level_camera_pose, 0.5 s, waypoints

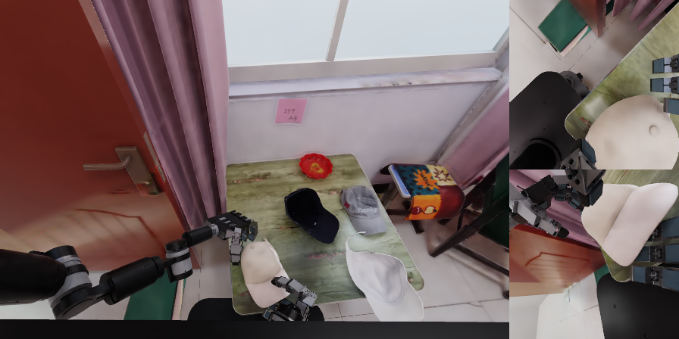R 63 921 243, -78 15 61, 17 -89 43, 74, tips -112 -54 138, -132 -140 136, -107 -159 132, -79 -174 128. L -75 934 381, -14 81 -58, -2 58 82, 114, tips -111 41 144, -164 175 112, -136 197 129, -110 216 121. Base. Camera 1077, 0 75 66, 100 0 0
R516730311422515561517411543074t500500500i500500500m500500500r500500500 L481733345486581442498558582114t500500500i500500500m500500500r500500500 B500500500

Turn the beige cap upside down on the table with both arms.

R518734311435512575531414540051t500494496i516519499m515518502r511516494 L480734347485580442498558582114i501499504
